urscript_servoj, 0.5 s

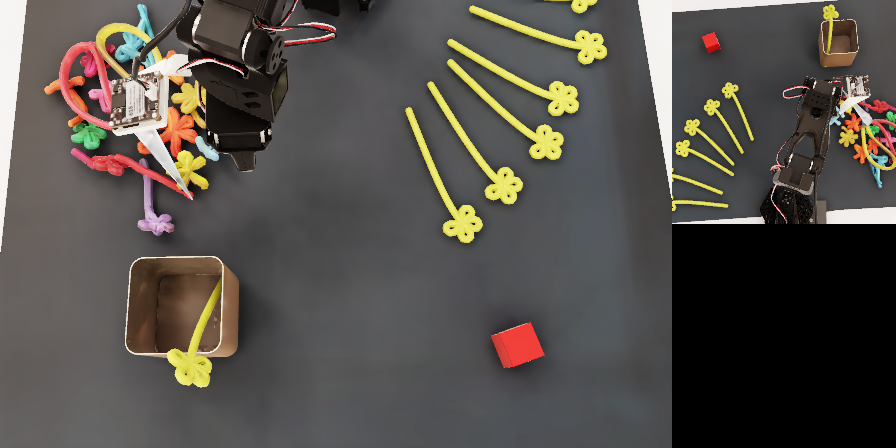R joints 19 1 12 72 28, 202 -70 63, 9 -4 -99, -99 -10 -9, 18. Camera 385 14 561, -24 -1 -97, -4 100 0
servoj([0.3402, 0.0135, 0.2044, 1.2611, 0.4823])
rq_move(215)

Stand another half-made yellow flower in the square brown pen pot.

servoj([0.1847, -0.0632, 0.3198, 1.1943, 0.7020])
rq_move(218)
